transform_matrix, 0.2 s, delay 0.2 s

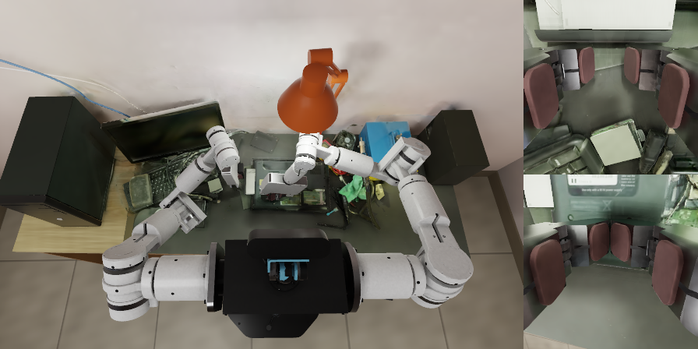R 365 22 41, 4 24 -97, -5 -97 -24, 15. L 454 157 24, 0 -10 -99, -100 4 0, 42. Camera -47 45 1338, 38 1 -93, -1 -100 -1
right matrix: 0.998 -0.047 0.044 0.365 -0.056 -0.969 0.241 0.022 0.031 -0.243 -0.969 0.041; gripper: 0.015
left matrix: -0.039 -0.999 -0.005 0.454 -0.994 0.039 -0.105 0.157 0.105 0.001 -0.994 0.024; gripper: 0.042

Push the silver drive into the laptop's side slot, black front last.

right matrix: 0.998 -0.048 0.044 0.365 -0.057 -0.969 0.241 0.022 0.031 -0.243 -0.969 0.041
left matrix: -0.044 -0.999 -0.003 0.453 -0.992 0.044 -0.114 0.142 0.114 -0.002 -0.993 0.026
